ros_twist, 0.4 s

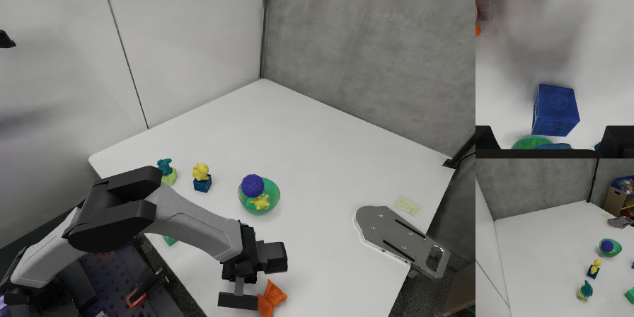R 417 -199 89, 30 31 -90, -64 77 5, 35. Camera 168 -418 741, 52 50 -69, 70 -71 1

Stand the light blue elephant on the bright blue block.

twist: {linear: {x: 0.000, y: 0.000, z: -0.022}, angular: {x: 0.01, y: 0.01, z: 0.01}}
gripper: {position: 0.030}
